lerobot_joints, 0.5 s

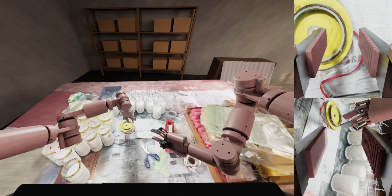R joints -7 86 -18 -124 2 83 29, 383 -39 203, 62 65 -44, 45 16 88, 37. L joints -142 -100 142 -57 -26 82 -58, 587 131 73, 26 -3 -97, -10 -100 1, 35. Torso joints 135. Base. Camera 53 2 703, 80 0 -60, 0 -100 0
{"right_j1.pos": -6.8, "right_j2.pos": 85.7, "right_j3.pos": -17.8, "right_j4.pos": -123.9, "right_j5.pos": 2.3, "right_j6.pos": 83.3, "right_j7.pos": 28.7, "right_grip.pos": 45, "left_j1.pos": -142.3, "left_j2.pos": -100.4, "left_j3.pos": 141.5, "left_j4.pos": -56.7, "left_j5.pos": -25.8, "left_j6.pos": 82.2, "left_j7.pos": -58.1, "left_grip.pos": 43, "t1.pos": 135.1, "forward.pos": 0.0, "left.pos": 0.0, "turn_left.pos": 0.0}

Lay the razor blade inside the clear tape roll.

{"right_j1.pos": -6.8, "right_j2.pos": 85.7, "right_j3.pos": -17.8, "right_j4.pos": -123.9, "right_j5.pos": 2.3, "right_j6.pos": 83.3, "right_j7.pos": 28.7, "right_grip.pos": 47, "left_j1.pos": -139.5, "left_j2.pos": -94.2, "left_j3.pos": 133.6, "left_j4.pos": -74.2, "left_j5.pos": -33.6, "left_j6.pos": 92.4, "left_j7.pos": -48.1, "left_grip.pos": 44, "t1.pos": 135.1, "forward.pos": -0.2, "left.pos": 0.1, "turn_left.pos": 0.0}
